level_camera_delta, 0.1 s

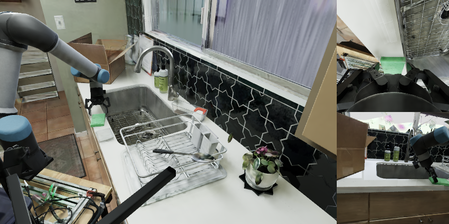R -422 678 1121, 10 82 -56, 98 0 18, 85. Camera 703, 0 51 86, 100 0 0

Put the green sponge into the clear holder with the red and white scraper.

R500502496500500500484
